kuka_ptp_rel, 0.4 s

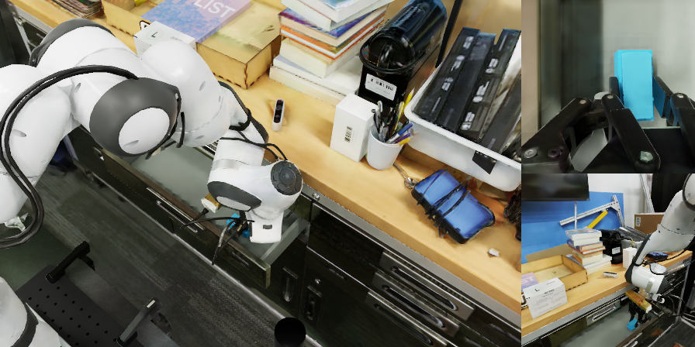R joints -12 45 2 -116 51 150 28, 536 -35 122, 5 42 -90, 100 4 7, 32. Camera 37 -542 1157, 48 43 -76, 66 -75 0

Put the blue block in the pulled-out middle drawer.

PTP_REL {A1 -0.02, A2 0.26, A3 0.01, A4 0.24, A5 -0.01, A6 -0.01, A7 0.00}
GRIP(46.7)
